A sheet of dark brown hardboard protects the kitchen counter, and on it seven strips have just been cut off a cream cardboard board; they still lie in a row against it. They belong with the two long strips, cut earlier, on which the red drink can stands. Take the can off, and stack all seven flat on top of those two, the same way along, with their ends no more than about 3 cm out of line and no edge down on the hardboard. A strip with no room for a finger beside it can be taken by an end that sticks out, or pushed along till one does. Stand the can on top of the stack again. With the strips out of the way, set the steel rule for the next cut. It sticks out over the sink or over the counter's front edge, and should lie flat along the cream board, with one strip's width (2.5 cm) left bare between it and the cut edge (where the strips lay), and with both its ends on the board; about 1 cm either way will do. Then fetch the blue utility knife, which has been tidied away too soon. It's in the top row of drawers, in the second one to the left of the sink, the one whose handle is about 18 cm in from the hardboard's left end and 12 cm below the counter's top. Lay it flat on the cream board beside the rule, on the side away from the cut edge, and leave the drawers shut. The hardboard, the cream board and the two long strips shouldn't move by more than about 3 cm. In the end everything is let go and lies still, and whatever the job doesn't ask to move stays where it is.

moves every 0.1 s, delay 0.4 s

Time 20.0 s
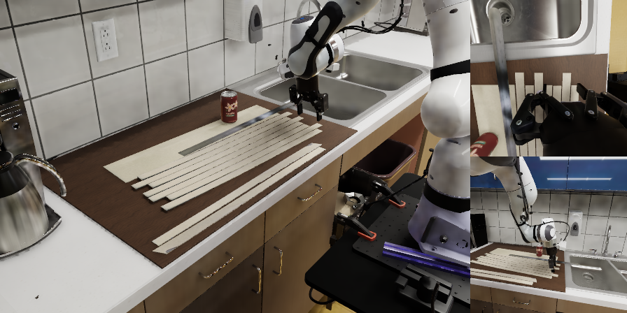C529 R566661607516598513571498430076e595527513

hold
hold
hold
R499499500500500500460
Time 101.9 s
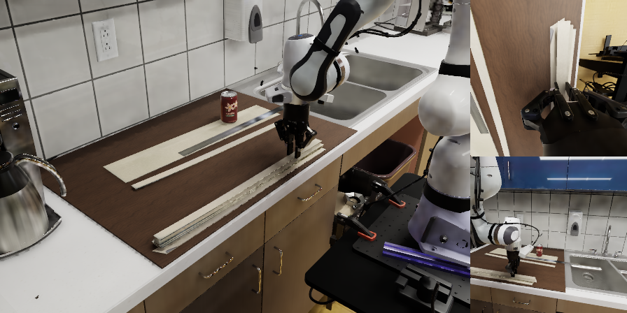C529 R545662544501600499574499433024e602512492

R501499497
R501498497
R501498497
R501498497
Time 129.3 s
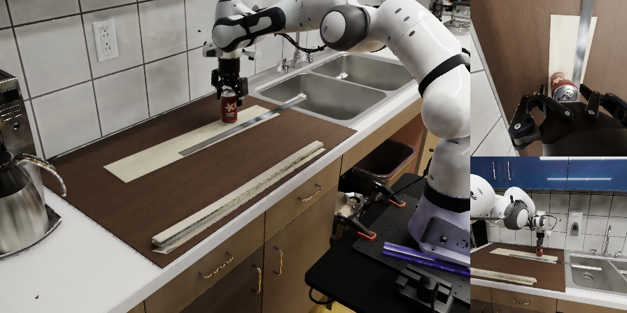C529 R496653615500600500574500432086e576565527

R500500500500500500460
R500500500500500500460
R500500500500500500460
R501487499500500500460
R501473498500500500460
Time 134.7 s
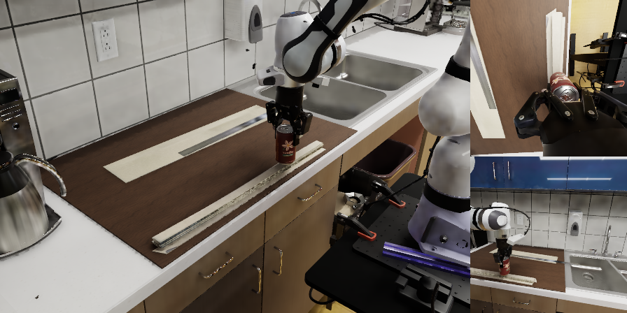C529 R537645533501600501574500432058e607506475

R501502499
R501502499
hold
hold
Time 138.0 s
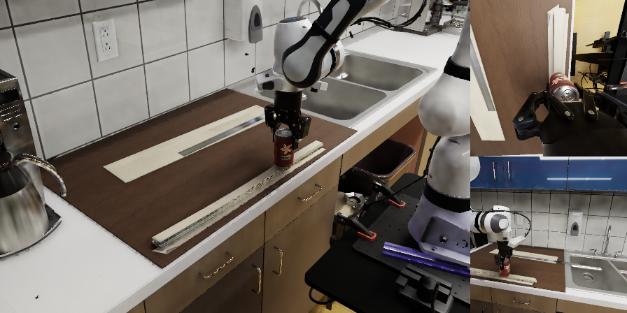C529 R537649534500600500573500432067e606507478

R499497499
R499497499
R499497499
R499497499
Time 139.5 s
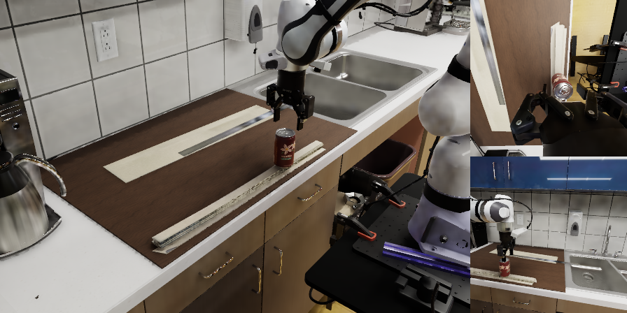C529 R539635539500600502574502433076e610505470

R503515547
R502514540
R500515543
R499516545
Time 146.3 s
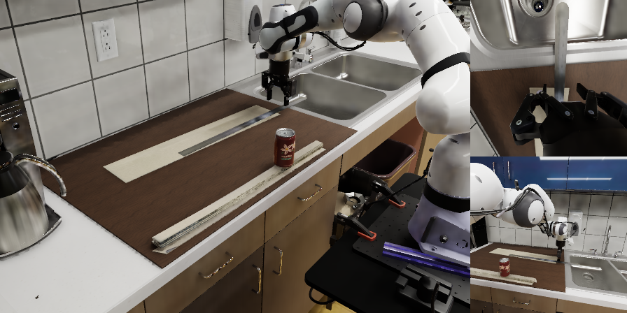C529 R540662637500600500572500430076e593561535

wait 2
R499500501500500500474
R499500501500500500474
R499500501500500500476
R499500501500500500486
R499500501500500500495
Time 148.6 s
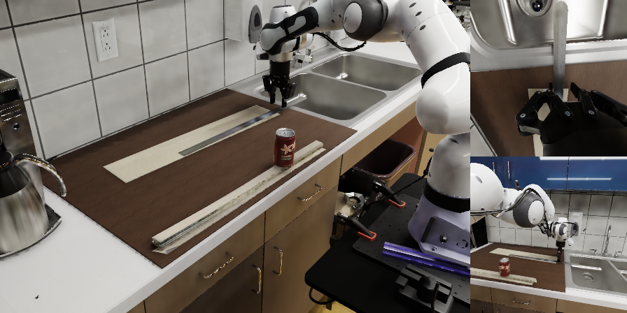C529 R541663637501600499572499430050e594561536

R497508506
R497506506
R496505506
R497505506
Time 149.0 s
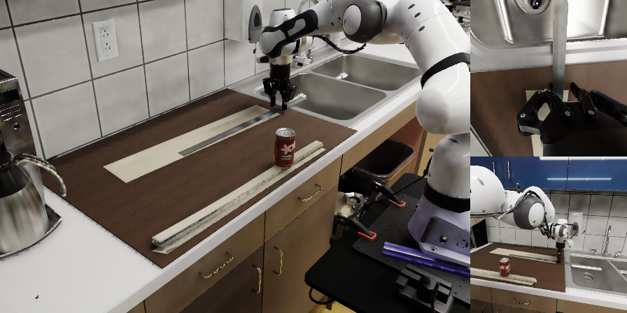C529 R541666636501600498572498430050e593562536

R497504504
R498503503
R498501501
hold
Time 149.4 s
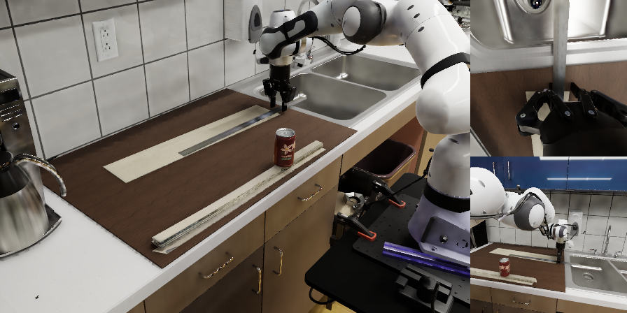C529 R541666637501600499572498430050e593563536

hold
hold
hold
hold
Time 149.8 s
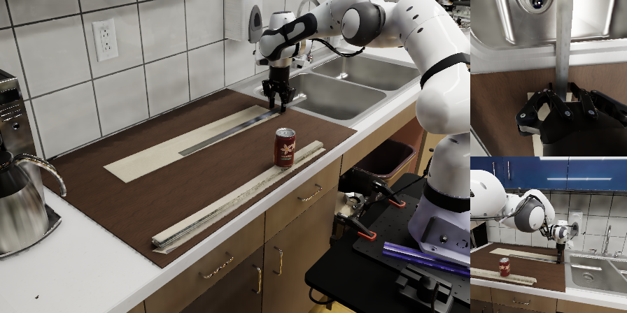C529 R540668638500600500572500430050e593564537

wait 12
R501500499500499500460
R501500499500499500460
R501500499500499500460
R501500499500499500462
R501500499499499500470
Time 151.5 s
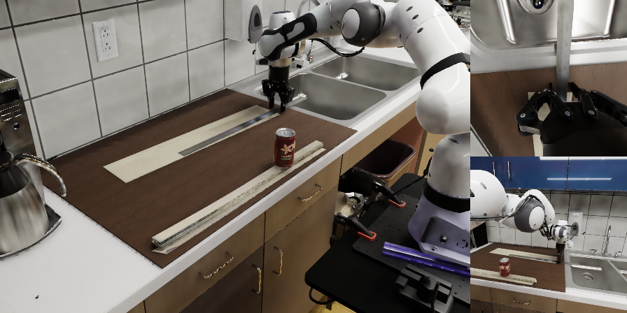C529 R540667638500600500572500430049e593565536

R501500499499499500470
R501500499499499500470
hold
hold
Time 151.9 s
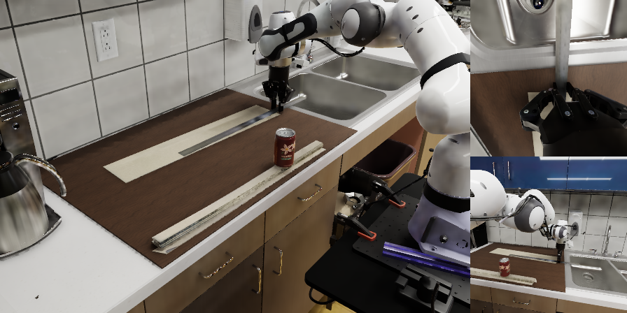C529 R540667638500600500572500430030e593565536

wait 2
R501491499
R501482499
R493479492
R484477485499501501490
R472482474
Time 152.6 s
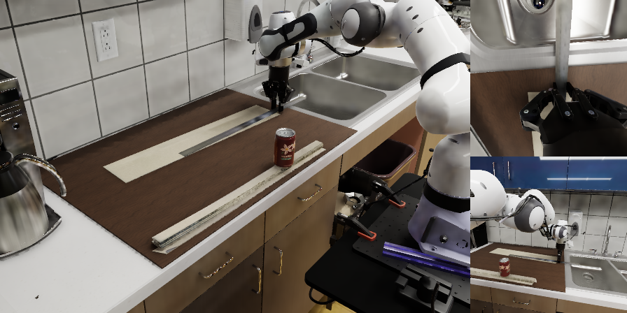C529 R540667638500600500572500431030e593564536

R464488465
R470493470499503501490
R469495469499504501490
R468495470500504501490
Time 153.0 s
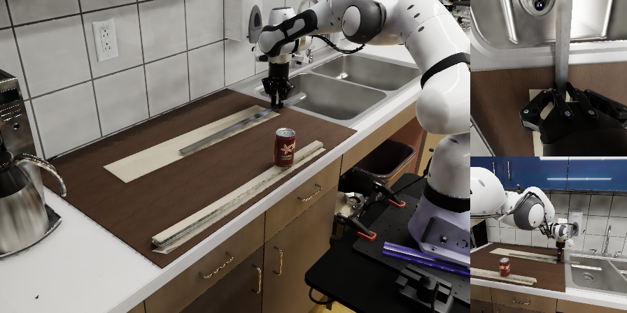C529 R539664637500600500573500432030e593562536

R474495477501504502490
R471495475501504502490
R468495472502504502490
R473495478502504502490
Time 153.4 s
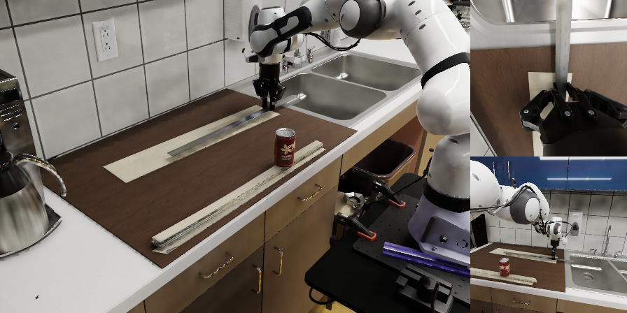C529 R530663627501600498573497432030e589558533

R470495475502504501490
R467494472502504501490
R474494478502504501490
R471494476502504501490
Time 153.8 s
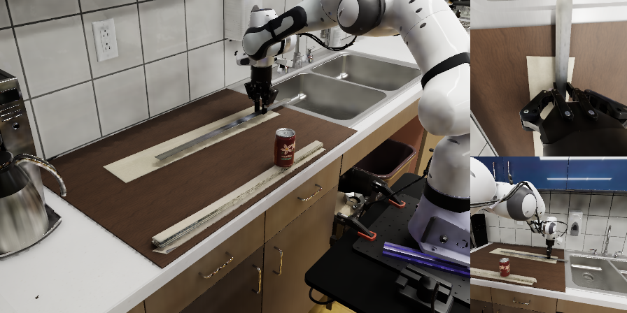C529 R523663621501600498573498432030e587556531

R472495477502504502490
R474495480502504502490
R476496481502503502490
R478496483502503501490
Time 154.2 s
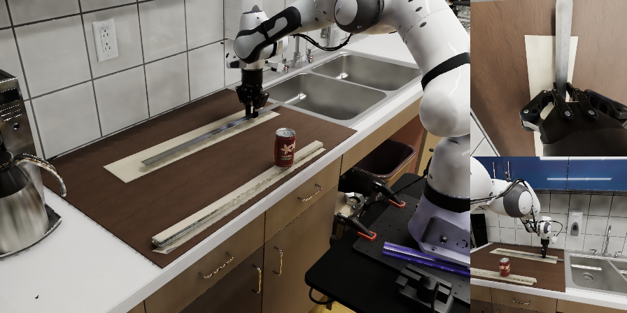C529 R514663613501600497572497431030e584553528

R480496486502503501490
R482496489502503501490
R486499492502503501490
R490501495502503502490
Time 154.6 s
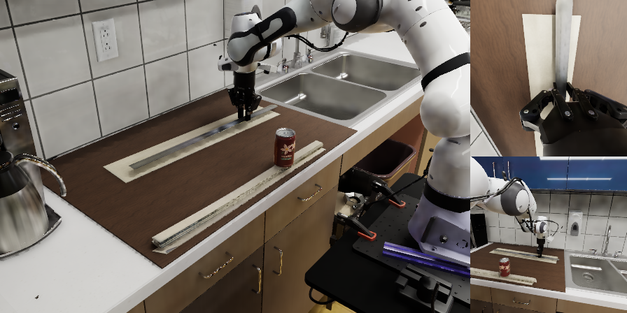C529 R509663608501600497572497430030e582553526

R492501498502503502490
R493502499502503502490
R493502500502503502490
R493503501502503502490
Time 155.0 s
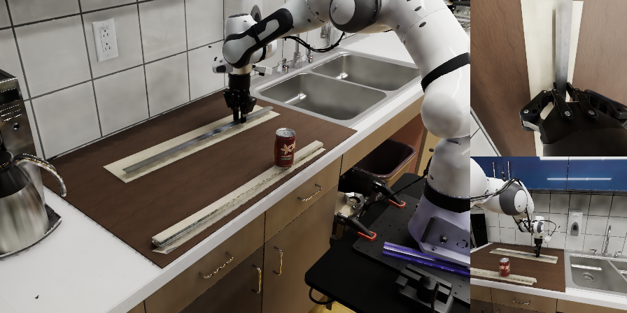C529 R505663604502600497572497430030e580552525

R493504501502503502490
R493505502502503502490
R493506502503503501490
R492505503503503502490
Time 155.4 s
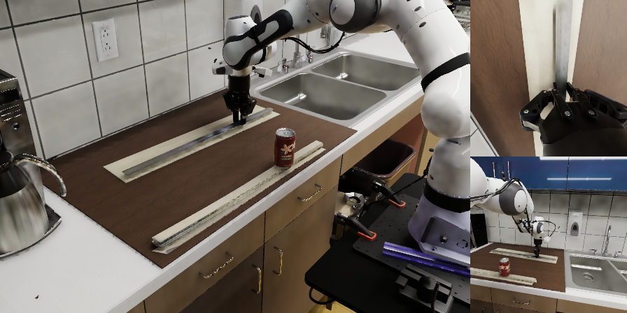C529 R505664603502600497572497430030e580552525

R492504503502503502490
R491502503502503502490
R492502503502503502490
R491501503502503502490
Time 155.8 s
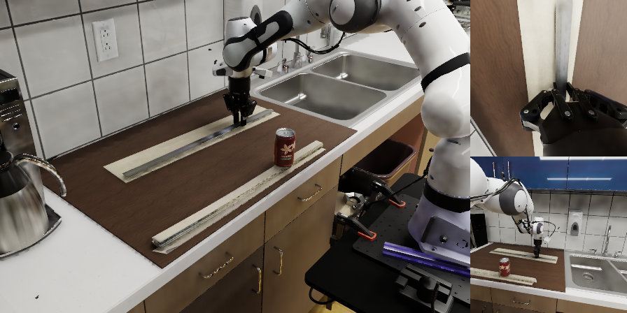C529 R505665603502600497572497431030e580552525

R491501503502503502490
R492501503502503501490
R494501501
R495501501
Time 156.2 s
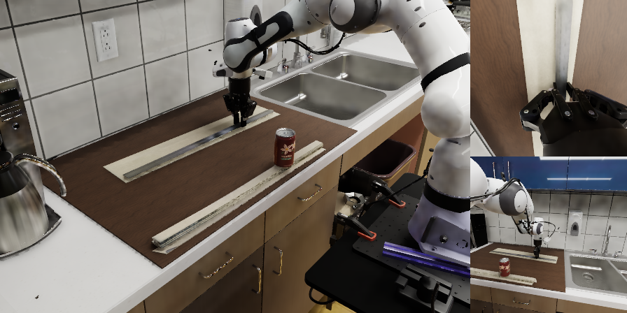C529 R505666603502600498572497430030e580553525

R497500501
R498500501
R499499502
R499499502
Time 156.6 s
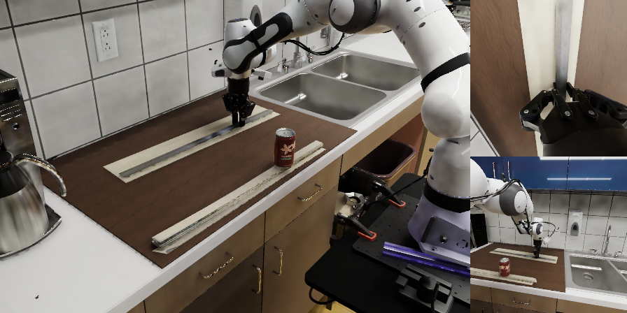C529 R504666604501600499570499428030e580553525

hold
hold
hold
hold
hold
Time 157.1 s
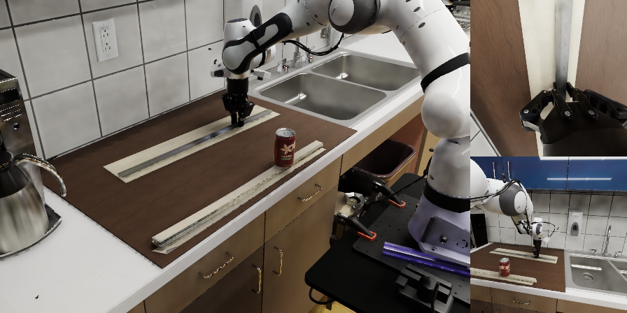C529 R503666604500600500570499428030e579553525

hold
hold
R501500499499500500514
R501500499499500500514
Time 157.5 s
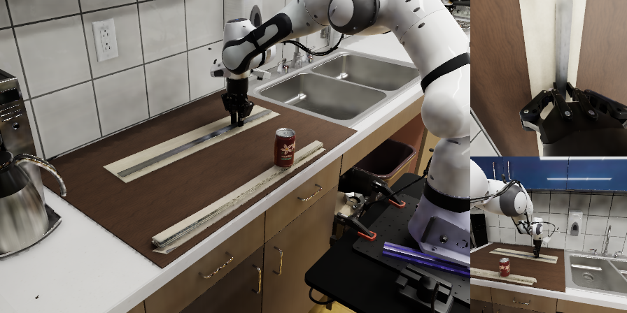C529 R503666604500600500570500428030e579553525

R501500499499500500514
R502500499499500500509
R502501498
R502501498
R502501499
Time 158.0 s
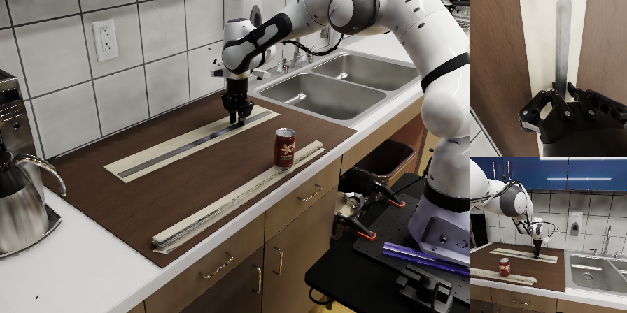C529 R503666604500600500570500428039e579554525

hold
hold
hold
hold
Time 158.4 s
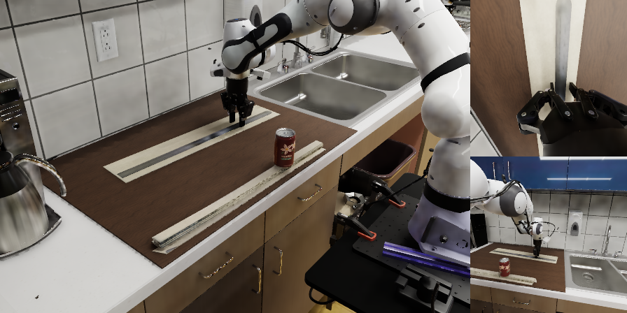C529 R503666604500600500570499428044e579554525

R499486495501499501500
R499472492502498502500
R500470478502498502500
R503472463503498502500
R506478451503498502500
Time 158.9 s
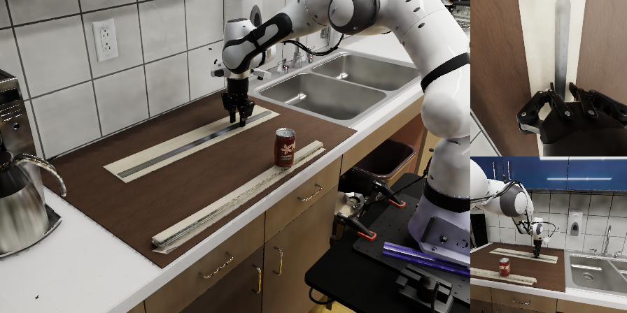C529 R503666604500600499569499428044e580553525

R509486458503499502500
R511490456503500501500
R512493455504501502500
R511494450505501502500
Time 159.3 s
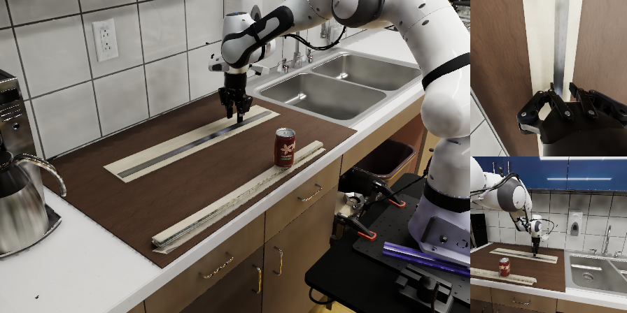C529 R501660600498600500571501430044e581548523

R511494458504501501500
R512493456504500501500
R511492455505500502500
R511492451506500502500
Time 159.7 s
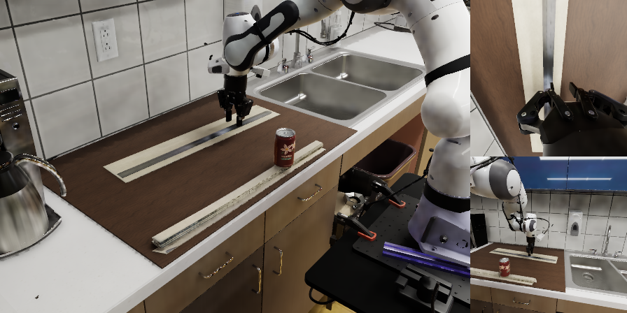C529 R500658586496600501572504431044e583539517

R512492460505501502500
R512492458505501501500
R512491457505501502500
R512492453506500502500
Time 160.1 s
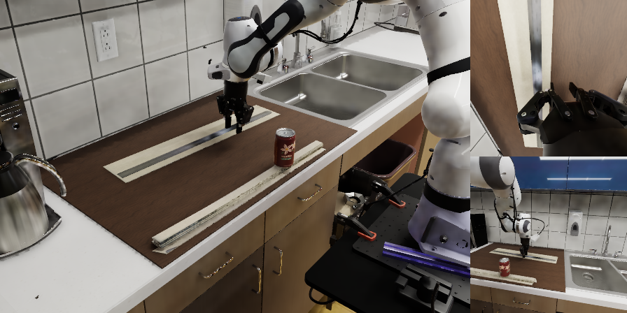C529 R500658576495600501573505432044e584533513

R512492462506500502500
R512492460506501502500
R512492458505501502500
R512492454505501503500
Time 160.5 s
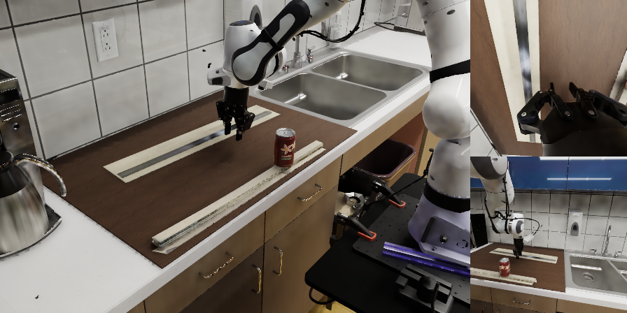C529 R500658563493600503573507432044e585527507

R512492463505500502500
R512492461505500502500
R511491460505500503500
R510492455505501503500
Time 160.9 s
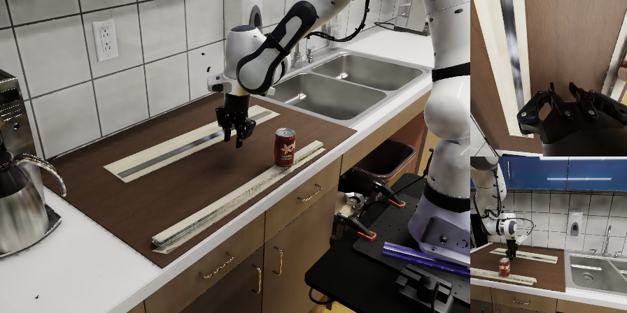C529 R500658551492600505574509433044e586523501

R511492463505501503500
R511492462506501503500
R511491460506501504500
R511491456507502504500
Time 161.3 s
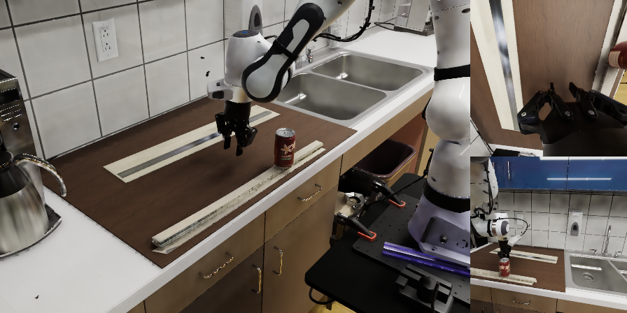C529 R500657539491599506575511435044e587520496

R511492465506502504500
R512491464507502504500
R511491463507502505500
R511491458508502506500
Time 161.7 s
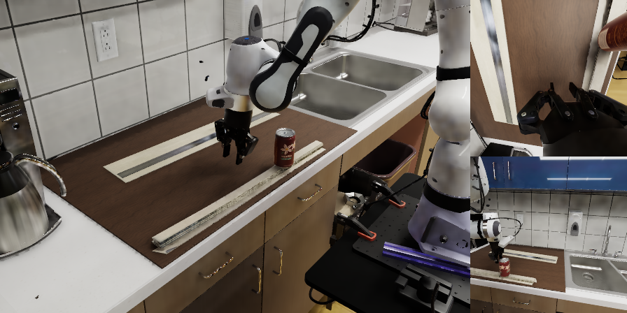C529 R499657527489599509575514436044e588517491

R511491466506502505500
R511491464506502505500
R509490462506503506500
R509491457506503507500
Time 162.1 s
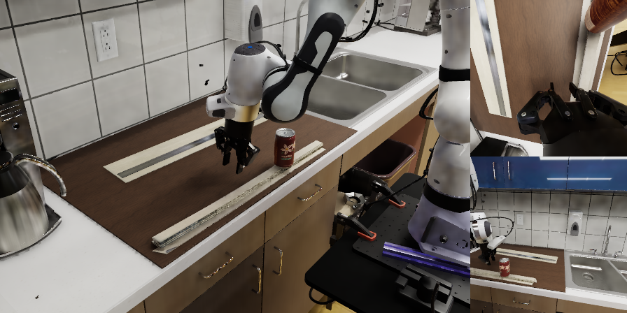C529 R499657514487598515575520437044e588514484

R509491464504502506500
R509491462504502506500
R509491461504502506500
R509492456505502506500
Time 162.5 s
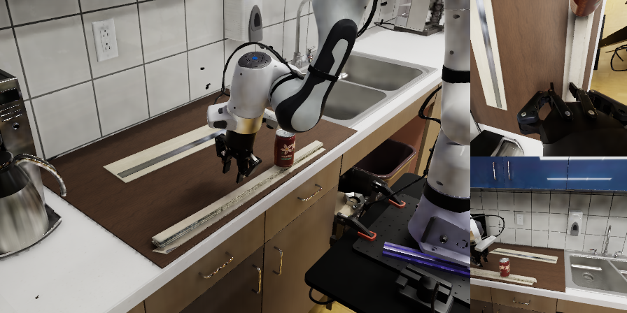C529 R499656504485597521574525437044e588513479

R511493465504502504500
R512492465505502504500
R511492464506503504500
R511492458507503504500
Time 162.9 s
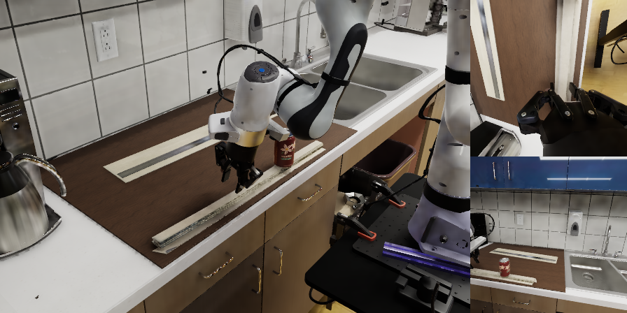C529 R499656492481595525572531438044e589512474

R511492465505502503500
R510494464505502504500
R509496464506502505500
R508498460507502505500
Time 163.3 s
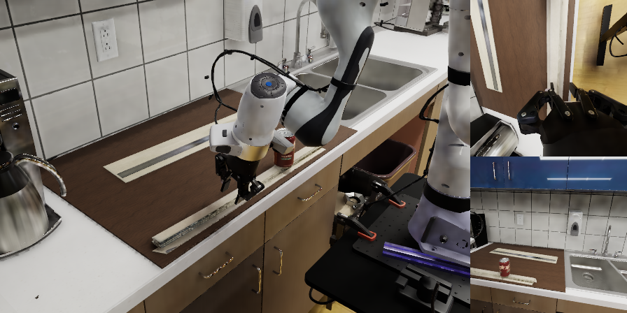C529 R499655480479593530571536439044e589511470

R506498467506501504500
R503507467507502505500
R500516469508502506500
R499523469508503506500
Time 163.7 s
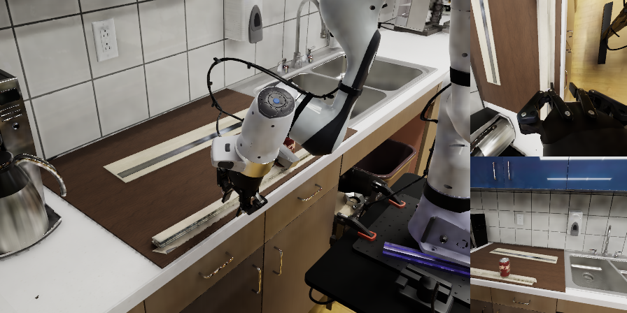C529 R500655467476590536569542440044e589511465

R497534472510503506500
R494542476511504507500
R494540483510504506500
R493545489509504506500
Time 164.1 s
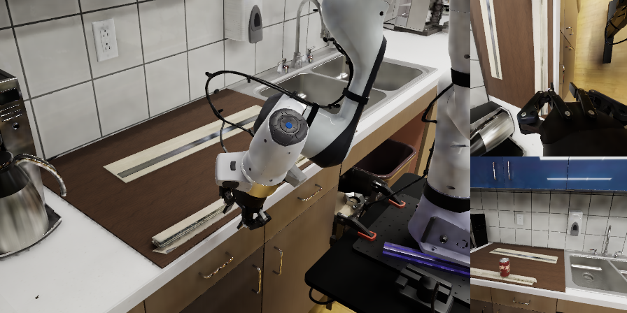C529 R500656458473586542566549443044e587512461

R492547494509503506500
R493542498508503506500
R494544500508503506500
R494543501508502506500
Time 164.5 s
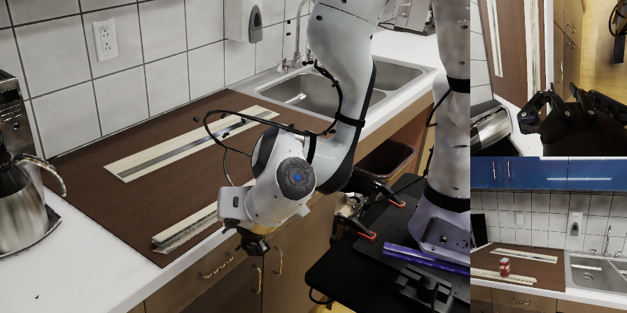C529 R499665451470579553561559447044e576519457

R494540501508502505500
R496530501506501504500
R496526501505501504500
R496522502505500504500
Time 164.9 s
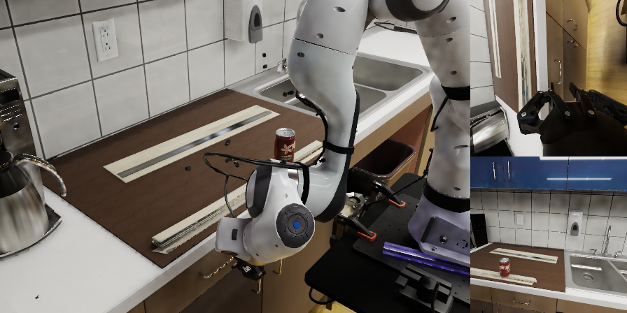C529 R497677450468573561556566450044e565529453

R497519503504500504500
R498518503504500503500
R499516503504500503500
R499514503503500503500
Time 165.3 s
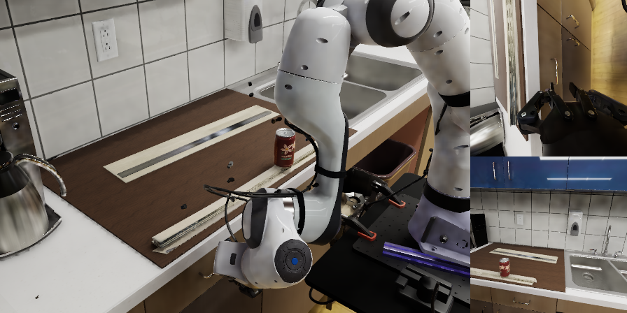C529 R496687450467567566552571453044e558538448

R499513502503499502500
R499512503503499502500
R500511503503499502500
R500508503502499502500
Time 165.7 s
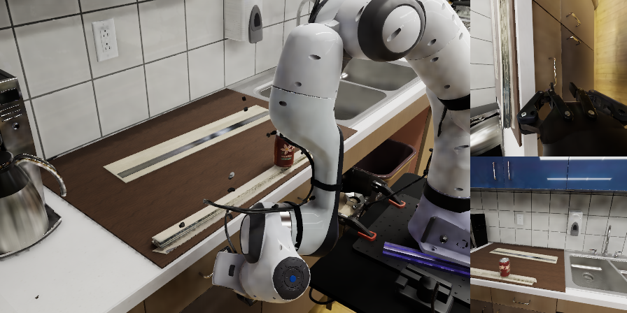C529 R495690450466565568550574455044e555542446

R501506502502499502500
R501503503
R502502503
R502501503
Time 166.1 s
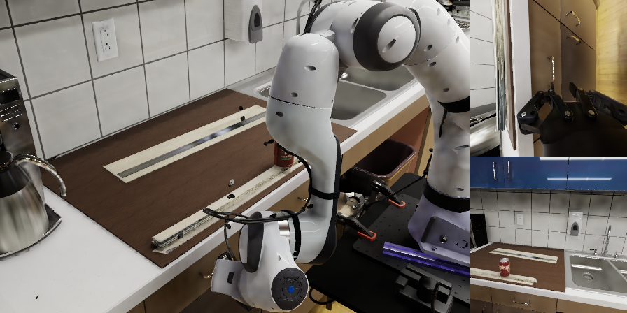C529 R494693450466563570549575456044e554546445

R502501503
R503501502
R503501501
R503500501
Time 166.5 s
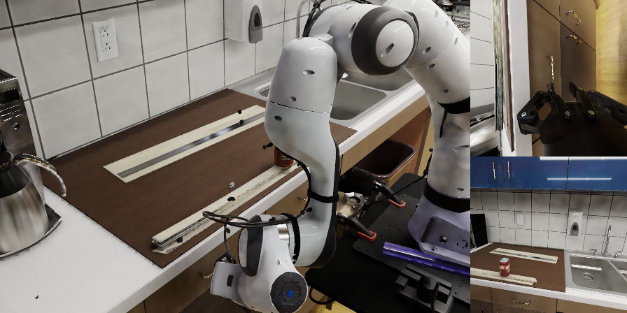C529 R494694450466563570549576456044e553547444

R503500501
R503499501
R502499501
hold
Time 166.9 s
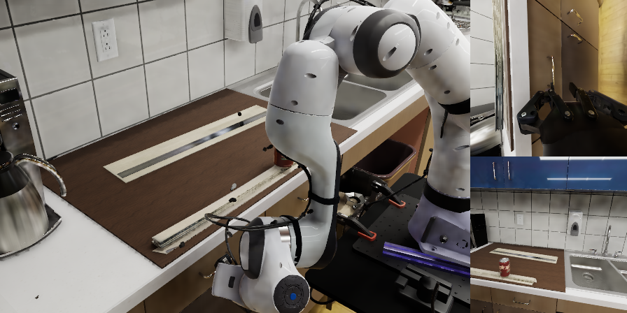C529 R494695451465561571548577458044e553547443

hold
hold
hold
hold
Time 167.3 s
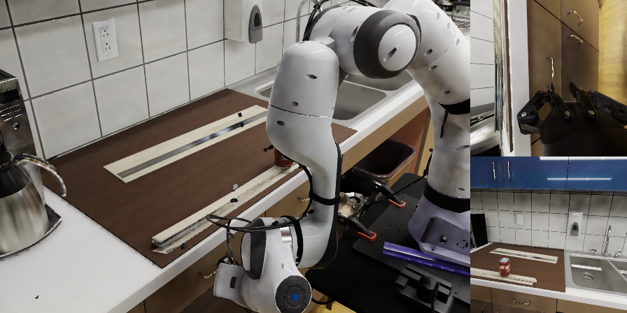C529 R495695451465561571548577458044e553547443

hold
hold
hold
hold
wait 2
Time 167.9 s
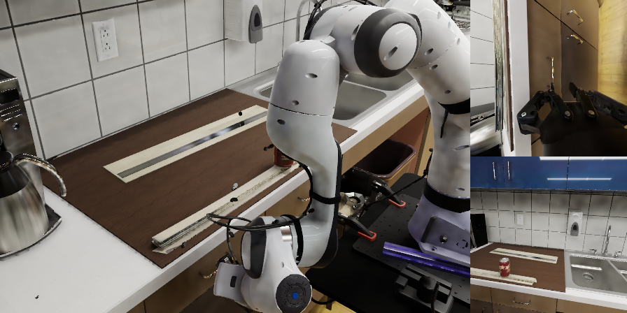C529 R495695451464561571548577458044e553547443

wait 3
R496502508501500501484
R492504516503500503484
R489506523504500504486
R489508525504500504500
R491509520503501504500
